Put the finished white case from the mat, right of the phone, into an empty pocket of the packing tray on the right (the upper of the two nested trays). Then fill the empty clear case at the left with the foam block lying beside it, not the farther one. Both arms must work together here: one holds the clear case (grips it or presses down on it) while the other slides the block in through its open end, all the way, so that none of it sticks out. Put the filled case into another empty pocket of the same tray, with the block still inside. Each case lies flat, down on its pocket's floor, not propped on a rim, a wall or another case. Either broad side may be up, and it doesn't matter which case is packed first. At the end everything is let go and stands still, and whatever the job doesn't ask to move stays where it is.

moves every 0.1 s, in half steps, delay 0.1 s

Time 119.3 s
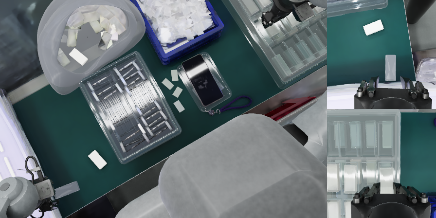C581 R586811366500600501415501447030e618661321 L424814233508600504538501408052e399691160

R503544495 L514578497
R502532497 L510568494
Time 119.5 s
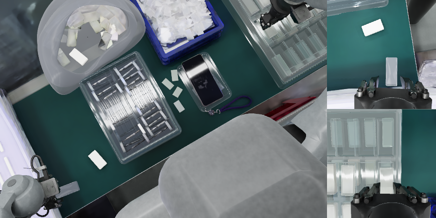C581 R586816366500600501415500447030e617664323 L425821234508600504538501407052e396691167

R504524498 L507554492
R503514499 L504538493
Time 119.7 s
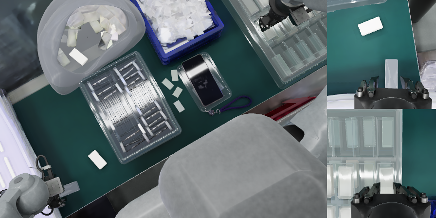C581 R586819366500600501415500447030e616666324 L426828234508600503538500407052e393692174

R501506498 L503528495
L504514498501500498472
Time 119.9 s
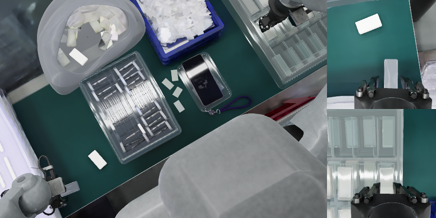C581 R586820366500600501415501447030e616667324 L426831233508600503538500407052e393693177

L503506499501500498472e496490519
L504502498500500500480e494490518
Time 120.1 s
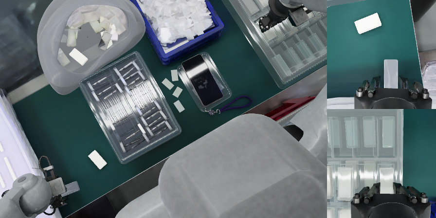C581 R586820366500600501415501447030e616667324 L426832233508600503538500408038e392693178

L503500499500502500493
L503500499500500500493
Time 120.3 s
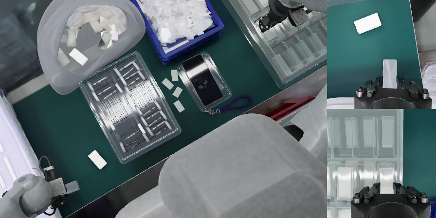C581 R586820366500600501415500447030e616667324 L426832233508600503538500408031e392692180

L503500499500500500494
hold
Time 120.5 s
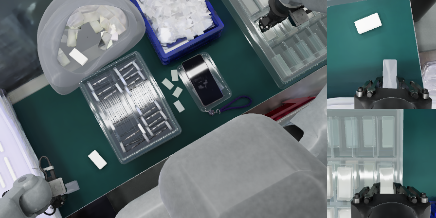C581 R586820366500600501415500447030e616667324 L426832233508600504538500407031e392692180

hold
hold
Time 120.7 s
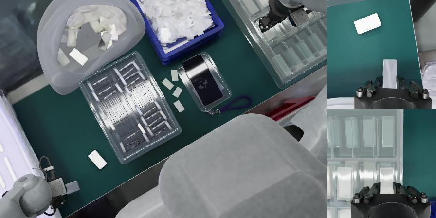C581 R586820366500600501415500447030e616667324 L427832233508600503538500407031e392692180

hold
R500500500500500500514 L510482506
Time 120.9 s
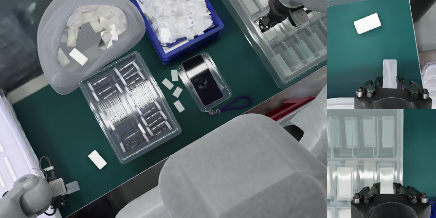C581 R586820366500600501415501447030e616667324 L427832233508600503538500407031e392692180

R500500500500500500506 L521464512
R498476499 L519436530501496498490
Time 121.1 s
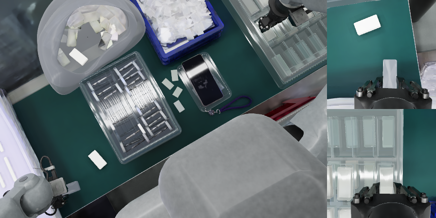C581 R586820366500600501415501447035e616667324 L428830233508600503538499408031e392692179

R497452498 L512416542501494498490
R463430485497514498513 L509430590504490500504
